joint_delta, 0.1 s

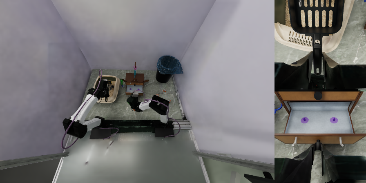R joints 62 110 46 32 59 29, 308 -12 59, 96 -2 -28, -2 -100 0, 17. L joints -17 64 58 -52 -17 -17, 253 265 178, 57 12 -81, 12 -99 -6, 21. Camera -164 2 957, 50 -5 -86, -2 -100 4

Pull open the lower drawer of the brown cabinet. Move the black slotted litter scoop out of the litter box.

R509486501457504526485 L493492502513491491489
